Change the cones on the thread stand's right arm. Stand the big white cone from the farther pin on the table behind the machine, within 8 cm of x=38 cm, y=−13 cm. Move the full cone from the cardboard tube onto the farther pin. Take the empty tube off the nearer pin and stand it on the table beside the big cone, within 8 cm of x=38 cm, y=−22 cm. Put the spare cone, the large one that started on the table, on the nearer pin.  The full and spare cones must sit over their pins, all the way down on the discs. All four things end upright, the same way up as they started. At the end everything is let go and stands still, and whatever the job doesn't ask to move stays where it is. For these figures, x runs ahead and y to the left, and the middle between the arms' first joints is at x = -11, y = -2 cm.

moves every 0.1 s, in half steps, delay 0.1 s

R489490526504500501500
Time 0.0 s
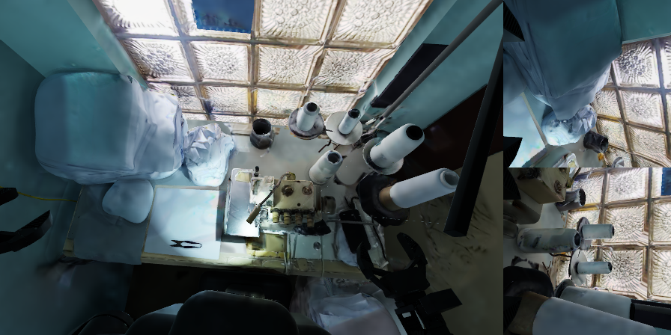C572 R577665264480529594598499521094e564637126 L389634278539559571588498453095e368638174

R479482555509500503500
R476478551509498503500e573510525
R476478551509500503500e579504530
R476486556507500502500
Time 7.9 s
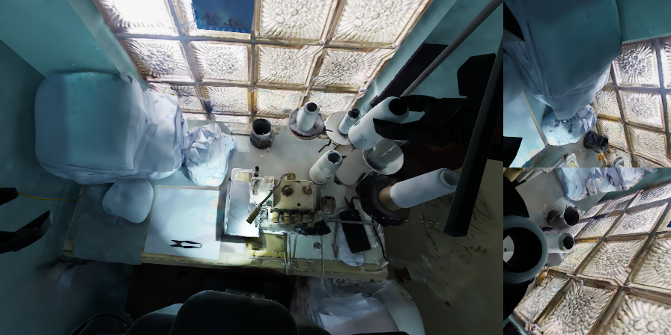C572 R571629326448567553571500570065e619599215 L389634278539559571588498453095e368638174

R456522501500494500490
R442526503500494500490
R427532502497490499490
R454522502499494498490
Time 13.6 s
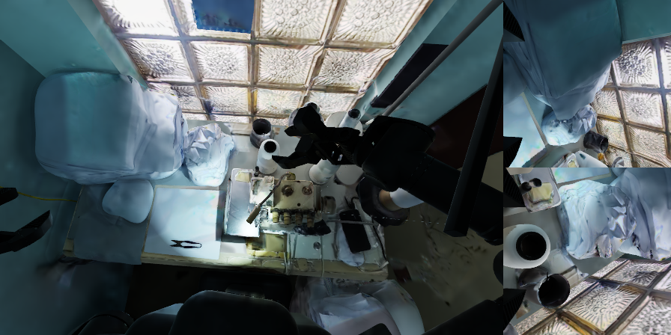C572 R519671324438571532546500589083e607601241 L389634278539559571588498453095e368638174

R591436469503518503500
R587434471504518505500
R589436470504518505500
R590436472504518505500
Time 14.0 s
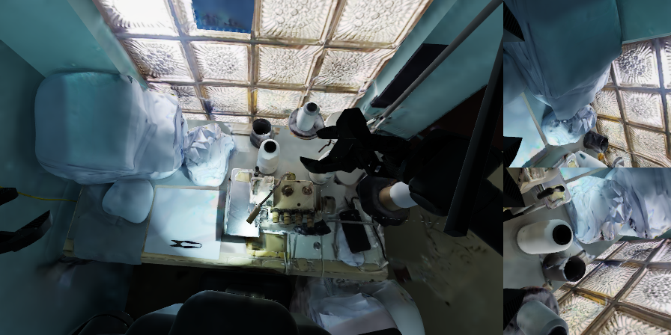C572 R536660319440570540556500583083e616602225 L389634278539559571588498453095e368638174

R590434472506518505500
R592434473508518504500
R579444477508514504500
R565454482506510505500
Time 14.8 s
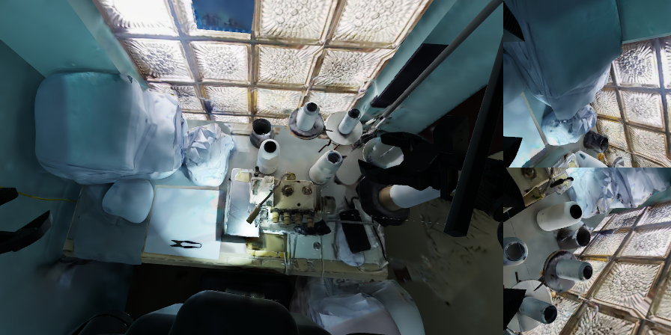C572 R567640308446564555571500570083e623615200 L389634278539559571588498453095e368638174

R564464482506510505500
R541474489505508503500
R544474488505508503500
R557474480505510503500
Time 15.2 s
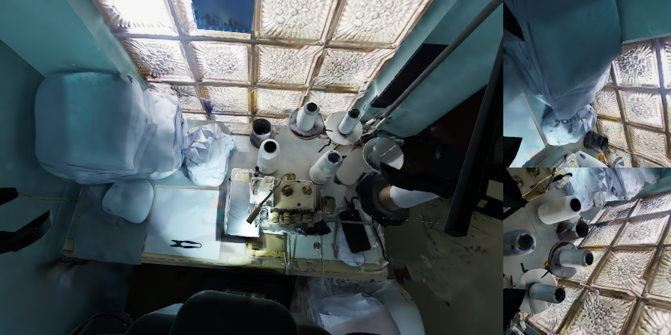C572 R577635304447561559575500566083e623621194 L389634278539559571588498453095e368638174

R564466478508512504500
R541476485506508505500
R542478481506510505500
R552480471508510504500
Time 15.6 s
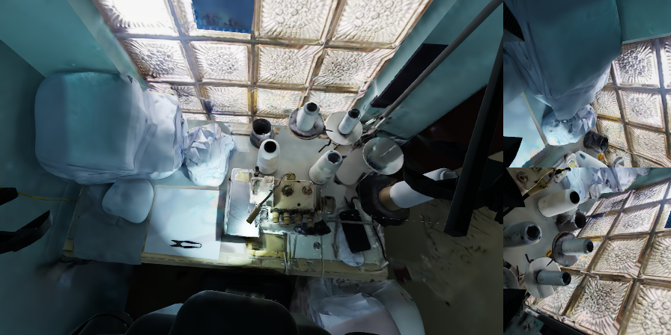C572 R586631301449558564578500562083e623625190 L389634278539559571588498453095e368638174

R552478471508510504500
R539482477505510503500
R531486480504508501500
R526490481504506501500
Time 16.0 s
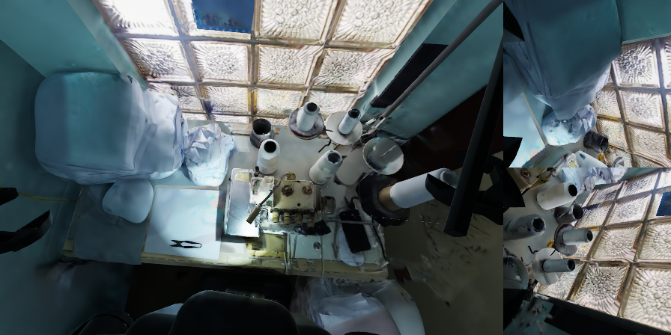C572 R595627295452554569582501557083e622631185 L389634278539559571588498453095e368638174

R520494483503506501500
R517496486
R515496489503504501500e496500480
R512498492e496498480
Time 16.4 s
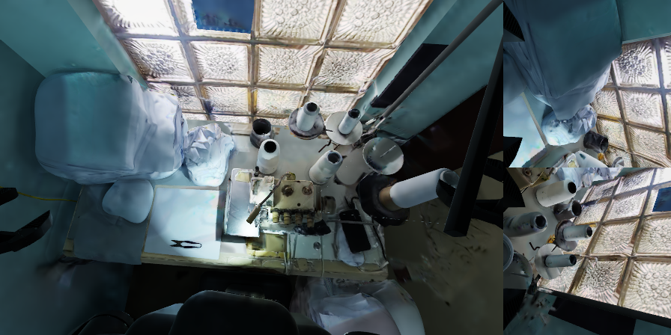C572 R599625291454552572584500554083e620633182 L389634278539559571588498453095e368638174

R513500494
R511498495502502499500
R513498494
R510500493502504499500
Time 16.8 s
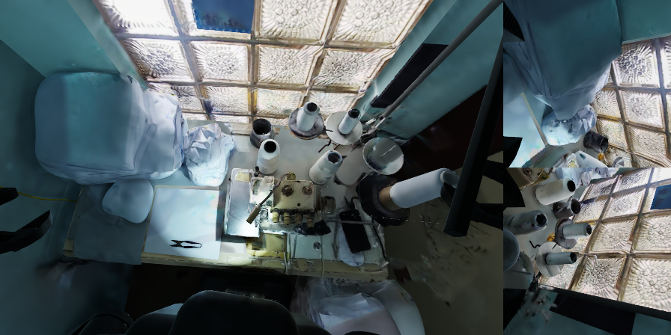C572 R601625290455550573585500553083e620634179 L389634278539559571588498453095e368638174

R507500496
R504500499
hold
hold
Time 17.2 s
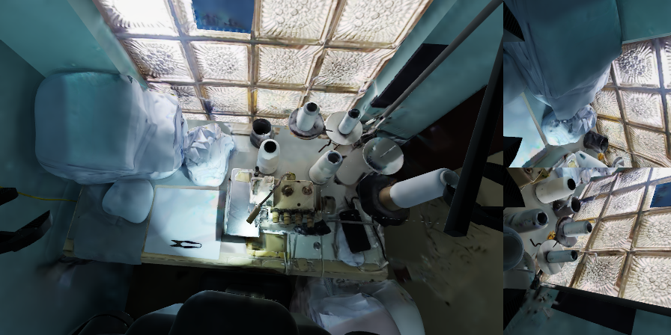C572 R602625289456550574586500551083e619635178 L389634278539559571588498453095e368638174

hold
R499522504
R496546508
R494564508
R494566508
R496554508
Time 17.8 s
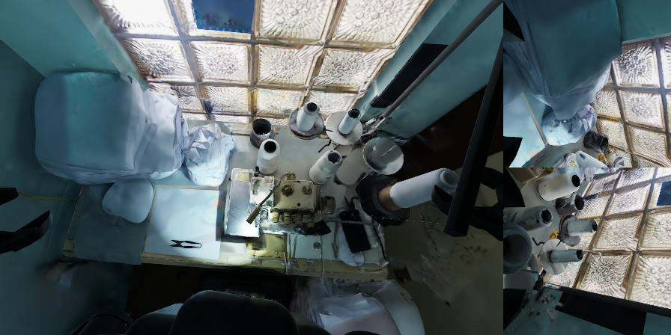C572 R601633290456550575586499551083e618638175 L389634278539559571588498453095e368638174

R497540505
R499520503498500501460
R500510500498500501460
R500502500500500500460
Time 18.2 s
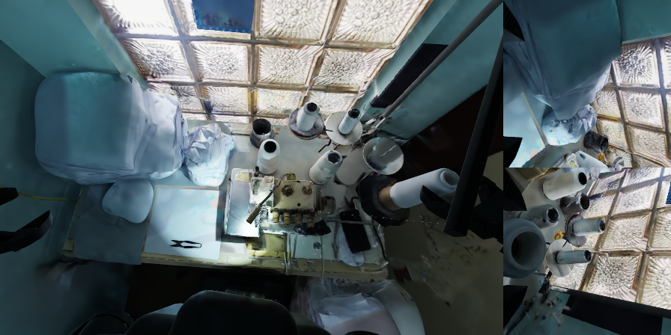C572 R601640291456550574586500551068e616641173 L389634278539559571588498453095e368638174

R501502502500500500460
R501502502500500500460
R503502501500500500460
R502502499500500500460
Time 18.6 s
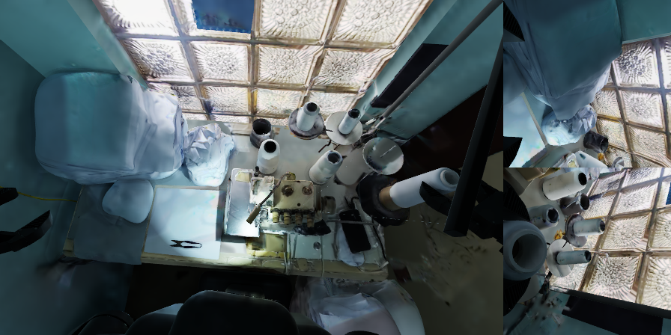C572 R601640291455550574586500552058e616641174 L389634278539559571588498453095e368638174

R502486499
R502470499
R501432502
R503406501
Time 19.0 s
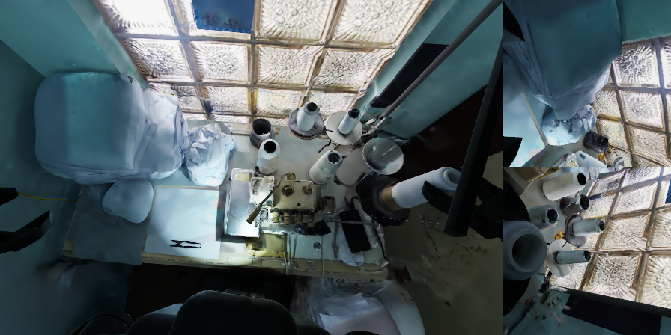C572 R601637291456551574586501551058e617638175 L389634278539559571588498453095e368638174

R504388501
R504384501
R503388501
R503396501
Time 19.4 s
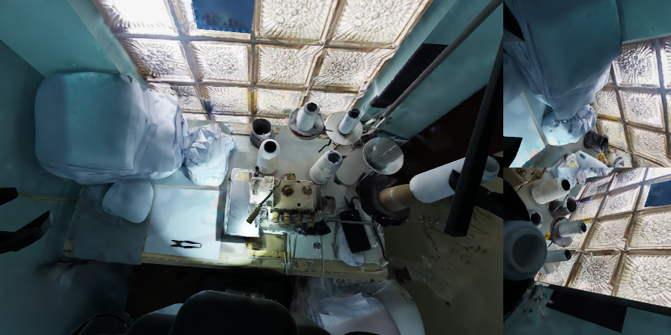C572 R602617291456551574586501551058e622629184 L389634278539559571588498453095e368638174

R502438499
R500476500
R502496499
R500496500
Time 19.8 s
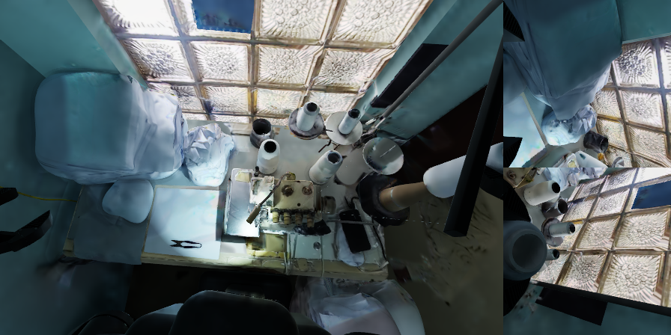C572 R602607291455550574586500551058e623622188 L389634278539559571588498453095e368638174

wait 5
R501488523505494503490
R502476547510488505490
R501494563506488505490
R499512570501490504490
R497518551499494503490
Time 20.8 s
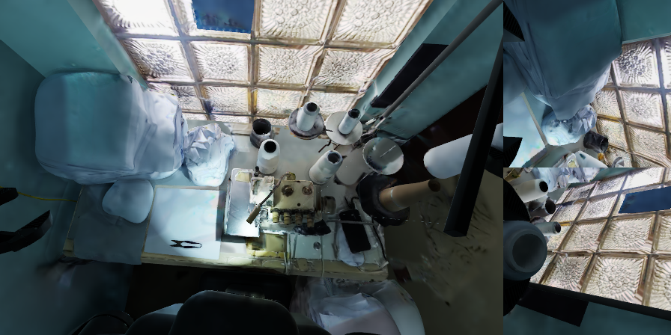C572 R602603301449544573582499558058e623619192 L389634278539559571588498453095e368638174

R495532544496496501490
R492544549496494499490
R490556554494494495490
R492562547494494495490
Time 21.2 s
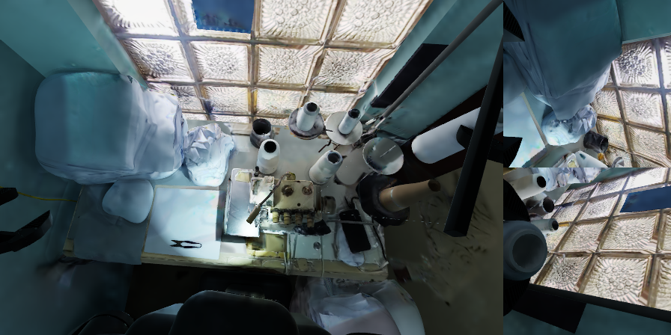C572 R600609311445545571579499561058e623616196 L389634278539559571588498453095e368638174

R492566540492494496490
R498548526493498498490
R496544522496498499490
R494550527497496499490
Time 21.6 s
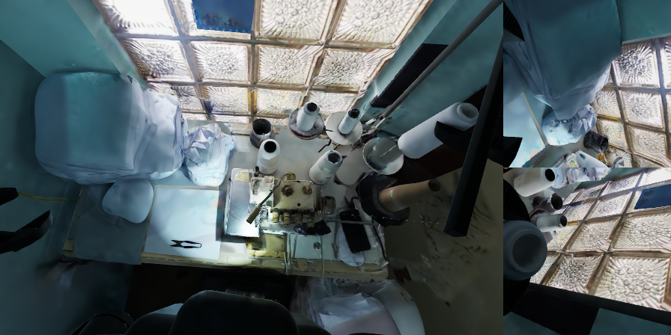C572 R599619318444548568577500564058e623615200 L389634278539559571588498453095e368638174

R493568525
R494568521
R495572512497498499490
R497578503
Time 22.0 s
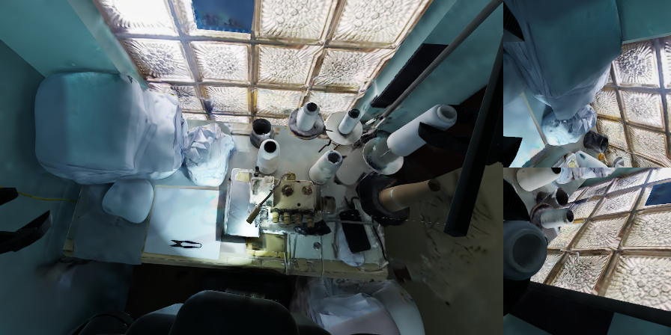C572 R598630323444549566576499565058e623615201 L389634278539559571588498453095e368638174

R499582498
R499582498
R497568499
R497550497
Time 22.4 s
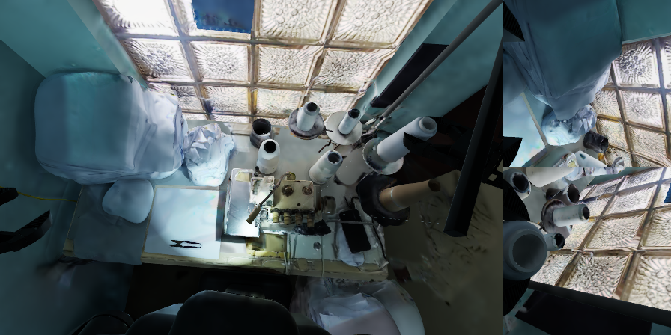C572 R598644324443549566576499565058e624618199 L389634278539559571588498453095e368638174

R499538496
R499532498
R499530498
R499520498498500501522
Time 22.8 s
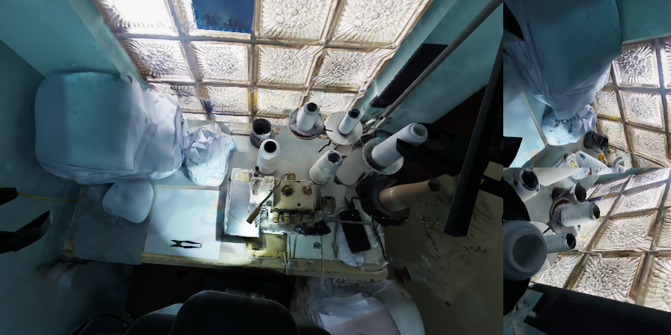C572 R597651324443550566575500566058e624619198 L389634278539559571588498453095e368638174

R501510497498500501522
R501504497500500500520
R499504498500500500509
R499506498
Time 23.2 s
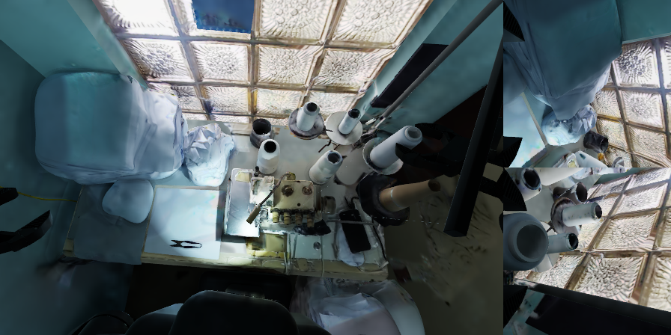C572 R597652324443549566576500566078e624620198 L389634278539559571588498453095e368638174

R499506498
R499504498
hold
R501492497
R503482497
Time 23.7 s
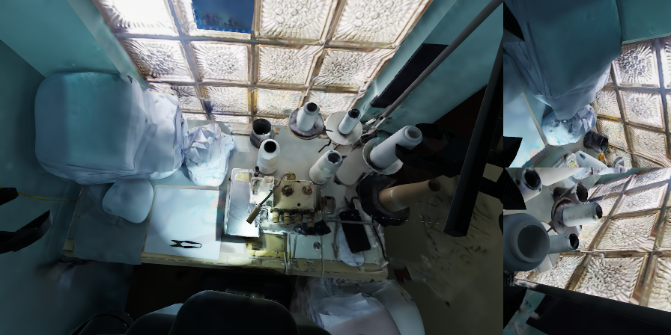C572 R597653323443550565576500566079e624620198 L389634278539559571588498453095e368638174

R503456495
R505442494
R506430494
R506428494
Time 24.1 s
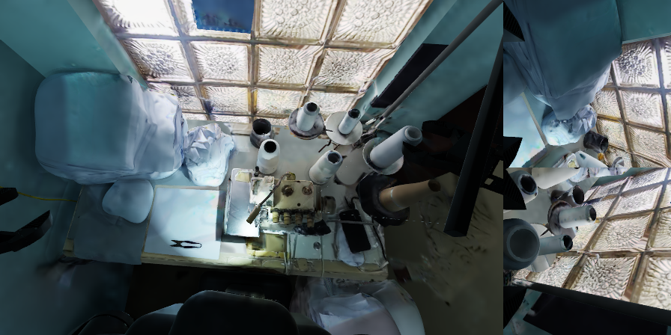C572 R598645322443550565576501566079e624619198 L389634278539559571588498453095e368638174

R506452498
R503480501
hold
hold
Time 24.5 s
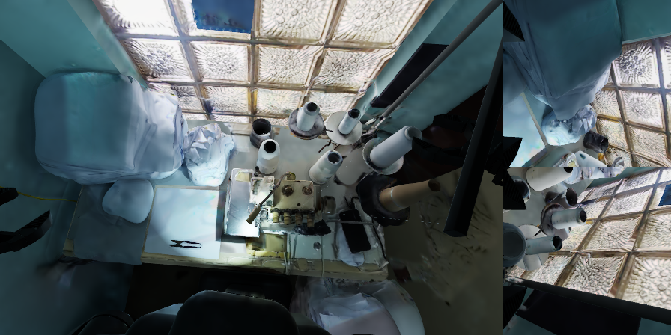C572 R599638321443550565575500566079e624618198 L389634278539559571588498453095e368638174

hold
R500496473494500495482
R500492446488498489482
R496484432488498487485
R495484430488498489494
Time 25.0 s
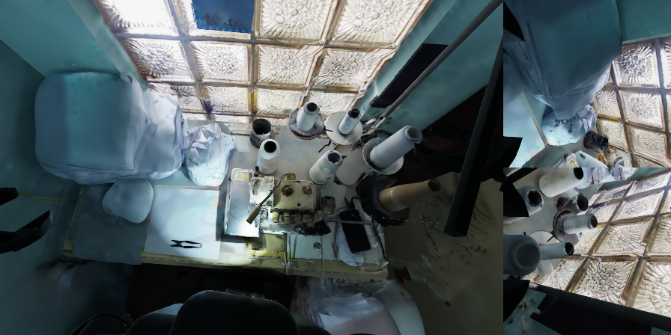C572 R600639316445555563575501566067e624619196 L389634278539559571588498453095e368638174

R495486439491498490500
R499490442493496490500
R501494443491496490500
R503496451491498490500
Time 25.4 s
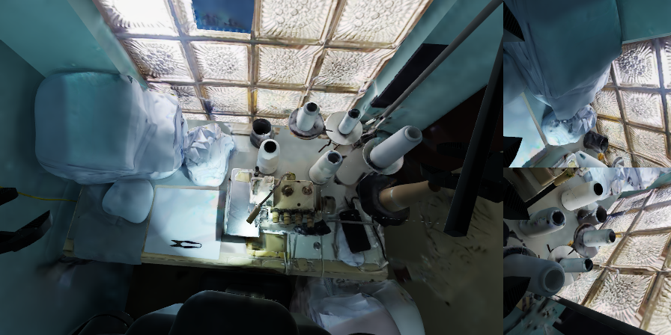C572 R600637301449566556574501567061e623622191 L389634278539559571588498453095e368638174

R501496462493498492500
R501502470496498495500
R503504476496498495500
R504506478494498495500
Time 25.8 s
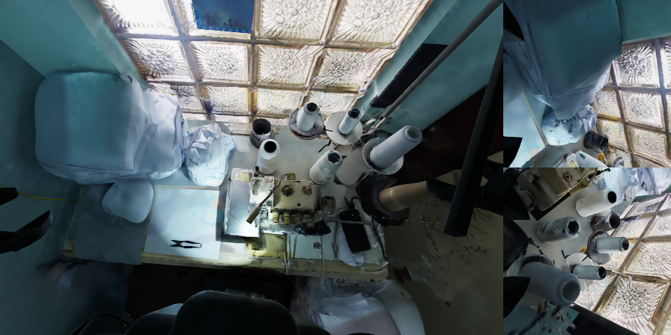C572 R600637293452571552574500568061e623623188 L389634278539559571588498453095e368638174

R501504483
R502504487
R503502489497500499500
R503502489
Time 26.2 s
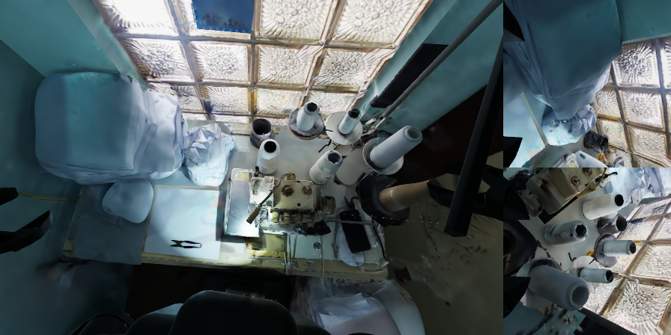C572 R601638290453573550573500568061e623623186 L389634278539559571588498453095e368638174

R501502489499498496500
R501504489
R500502494
hold
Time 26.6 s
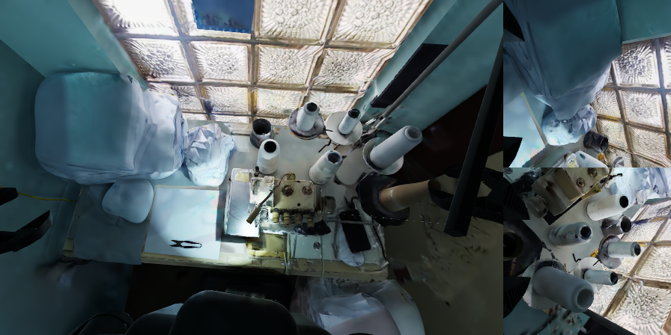C572 R602638288454574549573500569061e622624185 L389634278539559571588498453095e368638174

hold
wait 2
R497520499
R496540499
R492554500
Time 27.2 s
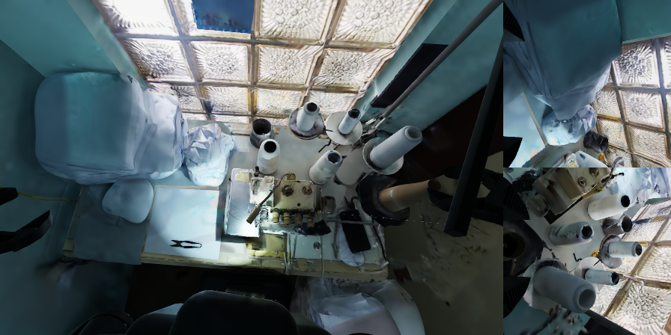C572 R602640288454574550573499569061e622625184 L389634278539559571588498453095e368638174

R492554500
R494544500
R494534502
R496518501498500501460
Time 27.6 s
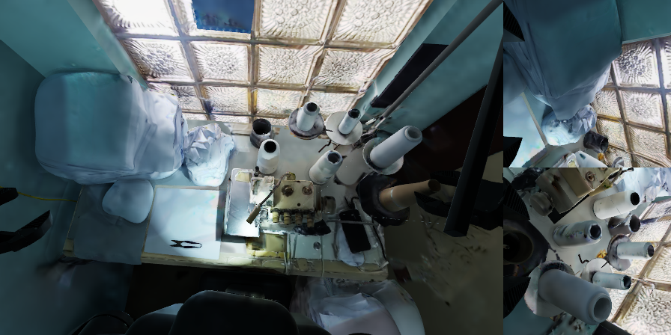C572 R601650289454574549573499569061e621627181 L389634278539559571588498453095e368638174

R497506499498500501460
R498500501498500501460
R498500501500500500465
R498500501500500500467
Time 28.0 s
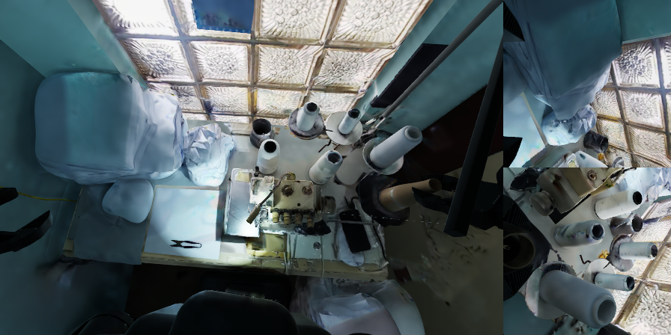C572 R600651289454574549573500569033e621628181 L389634278539559571588498453095e368638174

R498500501500500500467
R498500501500500500467
R500488500
R500478500
R501456502
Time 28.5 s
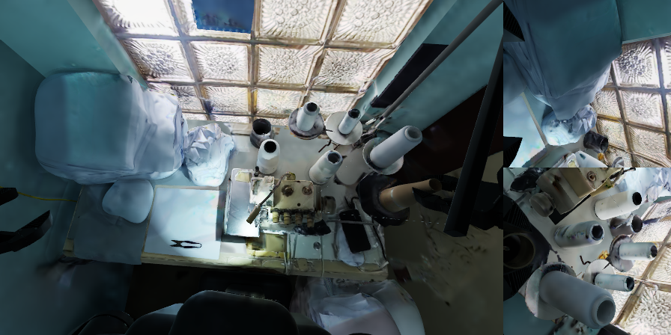C572 R600651288454574549573500569033e621628181 L389634278539559571588498453095e368638174

R505440503
R506420505
R507408502
R505410503
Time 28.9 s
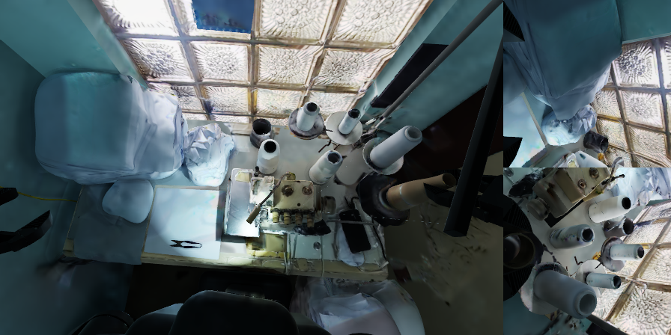C572 R600638288454575548572501569033e622623186 L389634278539559571588498453095e368638174

R506420505
R505454503
R503482503
hold
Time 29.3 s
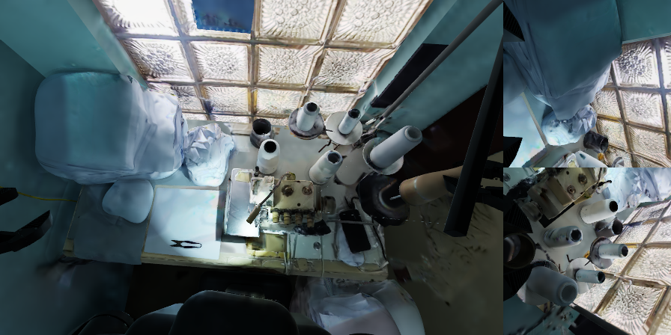C572 R601626289454574548572500569033e623618191 L389634278539559571588498453095e368638174

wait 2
R476490512500496500490
R449484524501490502490
R452486521502490499490
R456494520503492501490
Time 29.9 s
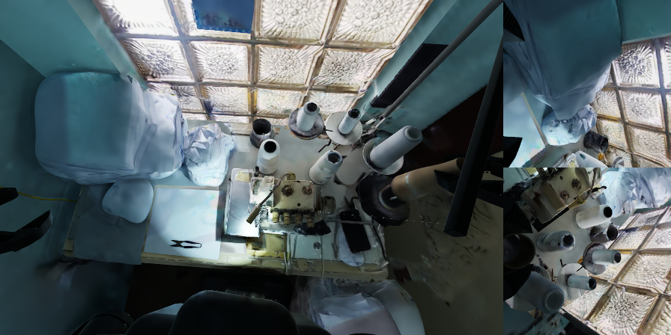C572 R595624291452574547570500572033e623616195 L389634278539559571588498453095e368638174

R443498524503490501490
R434500529501488502490
R458500519501494502490
R460506519503496501490
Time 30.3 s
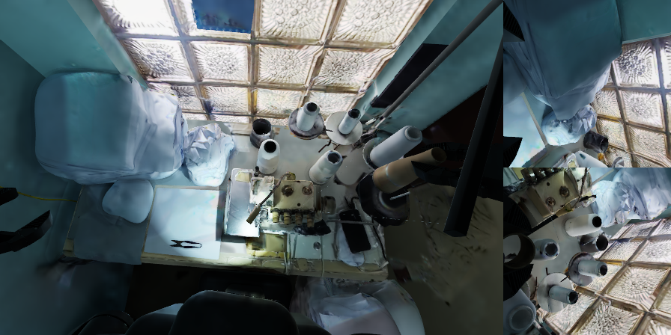C572 R584623296448573544565500576033e623612199 L389634278539559571588498453095e368638174

R446512523503496501490
R433518527501492502490
R459514517
R461518516501496502490
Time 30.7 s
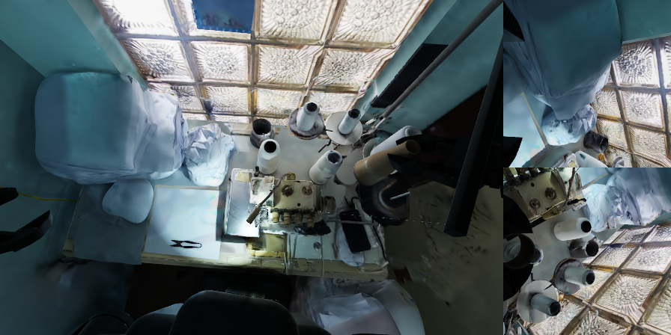C572 R573625301445571544562500578033e623609204 L389634278539559571588498453095e368638174

R448520522
R434528525501496502490
R459518515
R461524514501496502490
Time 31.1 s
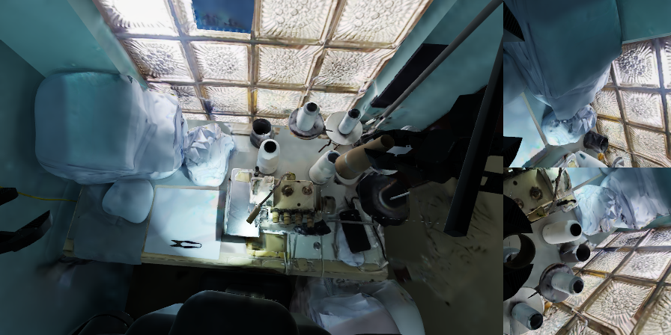C572 R563629305443570544561500579033e622607208 L389634278539559571588498453095e368638174

R448528522
R436536524501496504490
R461522514
R464530513
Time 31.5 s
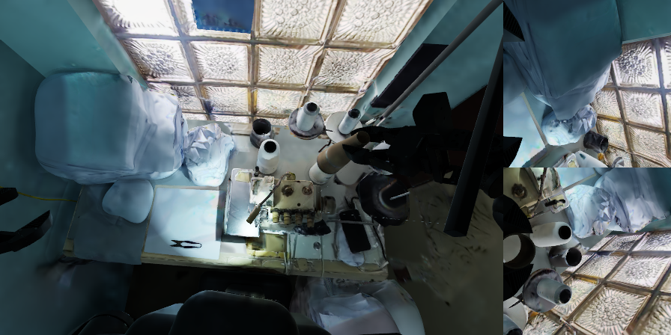C572 R554633309441568544559499580033e621607212 L389634278539559571588498453095e368638174

R453538523
R443548524501496502490
R466532513
R474540512
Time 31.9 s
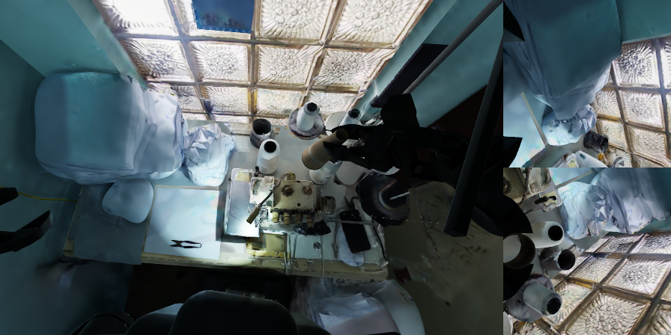C572 R545639314440567544559499581033e620606217 L389634278539559571588498453095e368638174

R471552522497500499490
R465568522495498497490
R479542515
R490546514497500497490
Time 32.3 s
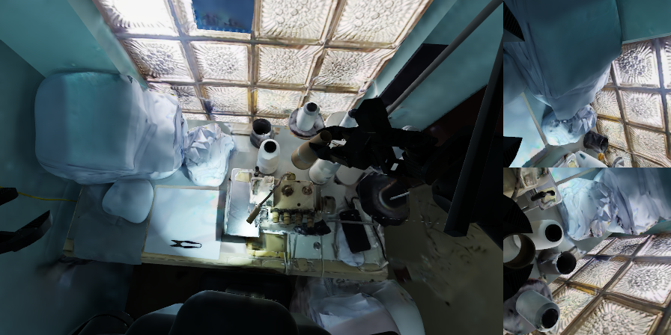C572 R539648318440567543558499582033e618607222 L389634278539559571588498453095e368638174

R491558519496500495490
R487576519494498494490
R493548513496498495490
R497550509496500495490
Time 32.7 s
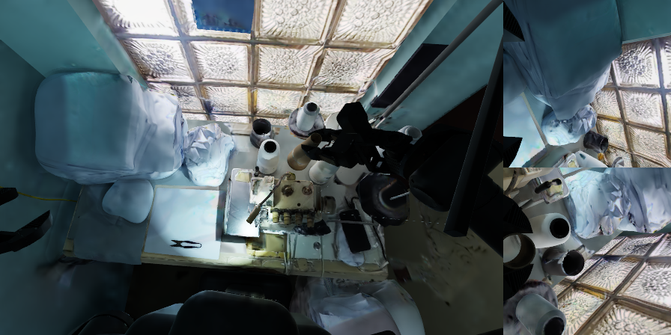C572 R537659321442570541557499582033e616608228 L389634278539559571588498453095e368638174

R497560516496500495490
R496578514494500495490
R499550509
R499552504497500497490
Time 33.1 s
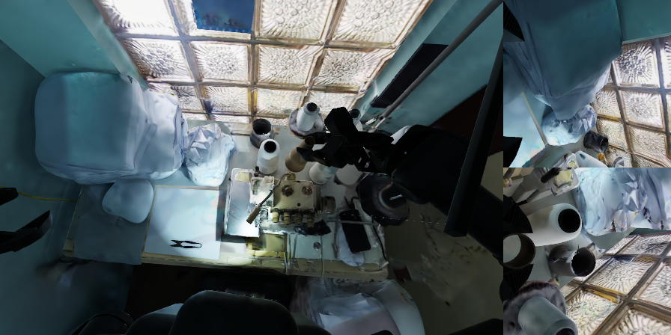C572 R535671324444573539557500582033e614610233 L389634278539559571588498453095e368638174

R497562509
R497568505
R499552503
R499538504
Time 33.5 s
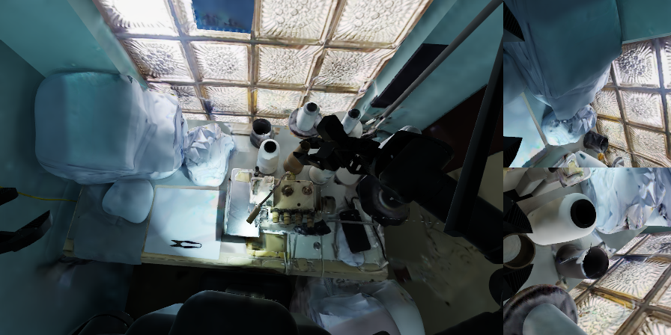C572 R535682325445574538556500583033e613613235 L389634278539559571588498453095e368638174

R499532503
R499526503
R500514500500498500523
R500506500500498500523
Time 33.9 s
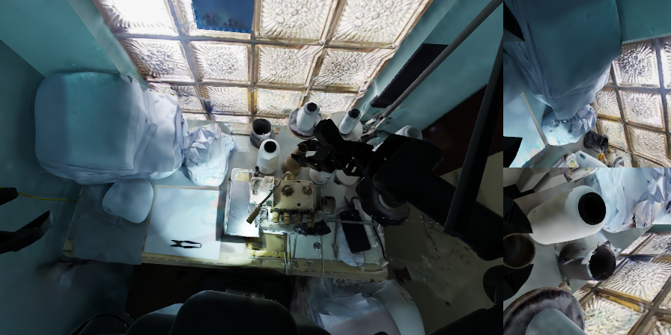C572 R534687326445574538557500582033e613615236 L389634278539559571588498453095e368638174

R502504499497500499520
R502504499500500500509
hold
hold
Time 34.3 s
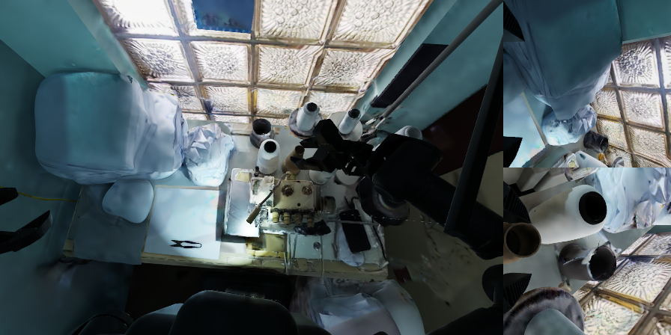C572 R534688326445574538556500583054e613615237 L389634278539559571588498453095e368638174

hold
hold
R501484497
R505464496
R508432498
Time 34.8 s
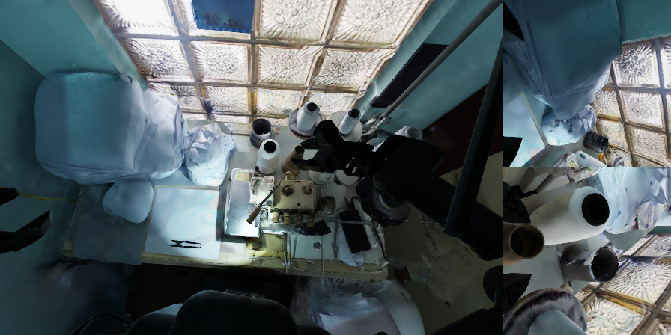C572 R535687325445575537556500583055e613615236 L389634278539559571588498453095e368638174

R508416498
R504442501
R501476504
hold
